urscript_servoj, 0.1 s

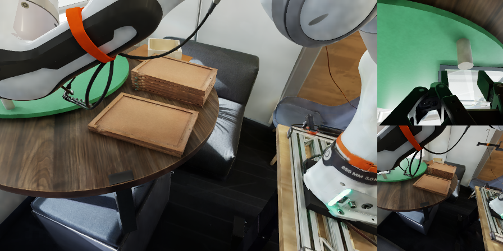R joints 27 53 -10 -62 -32 133 72, 836 222 87, 50 -34 -80, 52 85 -3, 44. Camera 295 485 391, 21 -74 -65, -93 -36 12
servoj([0.4781, 0.9210, -0.1822, -1.0836, -0.5537, 2.3166, 1.2497])
rq_move(129)

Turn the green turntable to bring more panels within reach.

servoj([0.4473, 0.9316, -0.1465, -1.0862, -0.5226, 2.3431, 1.2198])
rq_move(128)
